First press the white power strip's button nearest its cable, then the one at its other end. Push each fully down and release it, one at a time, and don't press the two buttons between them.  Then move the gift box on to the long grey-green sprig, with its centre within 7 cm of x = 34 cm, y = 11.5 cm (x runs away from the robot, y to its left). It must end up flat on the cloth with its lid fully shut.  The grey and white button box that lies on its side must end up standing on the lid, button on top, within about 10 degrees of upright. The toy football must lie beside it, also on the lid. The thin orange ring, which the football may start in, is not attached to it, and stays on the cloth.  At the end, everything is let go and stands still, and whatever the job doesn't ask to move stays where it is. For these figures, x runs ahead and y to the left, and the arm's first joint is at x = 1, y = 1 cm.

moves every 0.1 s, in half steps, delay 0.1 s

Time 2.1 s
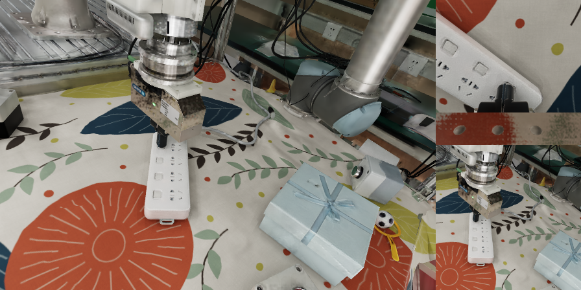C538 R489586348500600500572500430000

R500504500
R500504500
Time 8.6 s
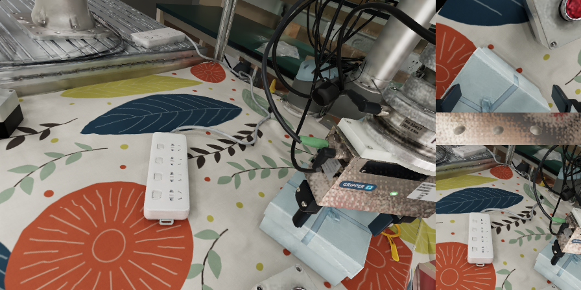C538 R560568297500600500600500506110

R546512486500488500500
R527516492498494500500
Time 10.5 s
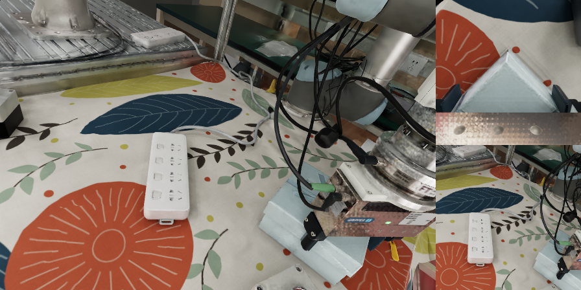C538 R565583303501600500599499511110

R479500555
R476498560
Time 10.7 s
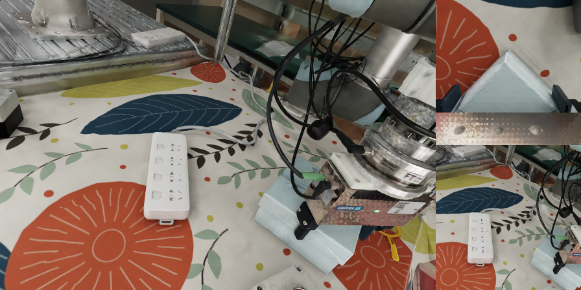C538 R563583308501600500599499511110

R476500560
R476498560
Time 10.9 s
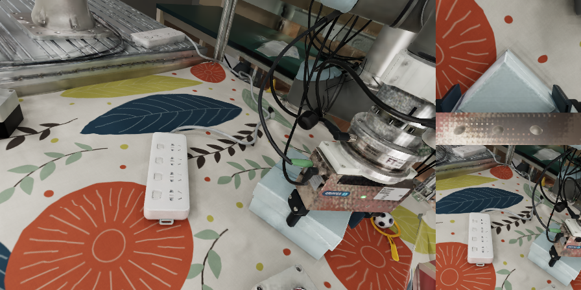C538 R561583313501600500599499511110

R478500561
R476498560
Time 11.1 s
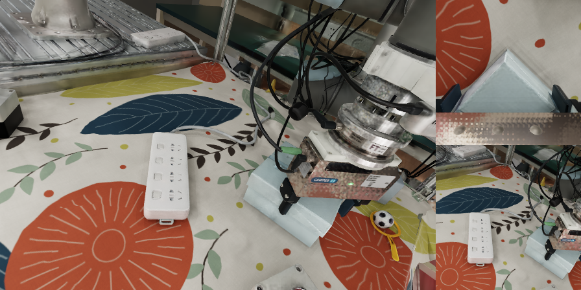C538 R559583319500600500599500511110

R478500561
R479500557
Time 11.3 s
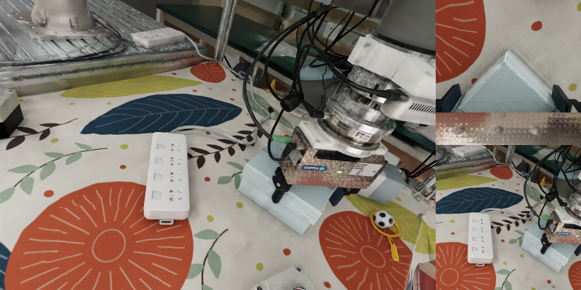C538 R556583326500600500599500511110

R480500553
R485500540
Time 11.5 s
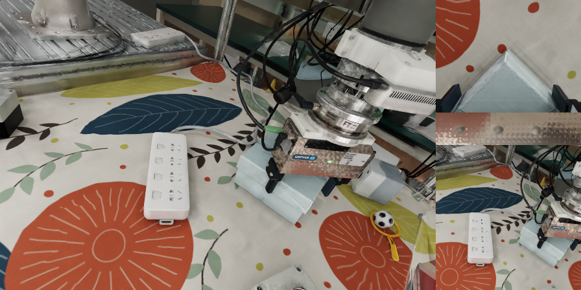C538 R554583329500600500599500511110

R490500526
R497500512
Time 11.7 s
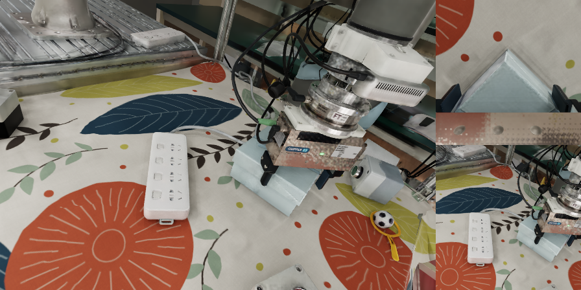C538 R553583332500600500599500511110

R499500506
hold
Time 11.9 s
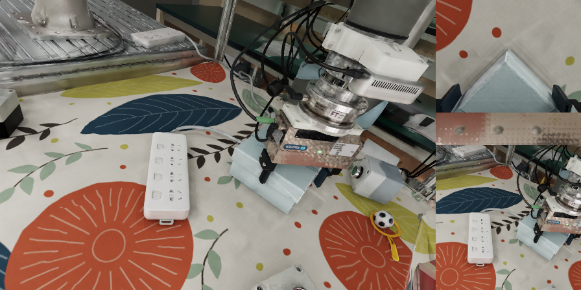C538 R553583332500600500599500511110

hold
R502492492
R504486482
R503454476
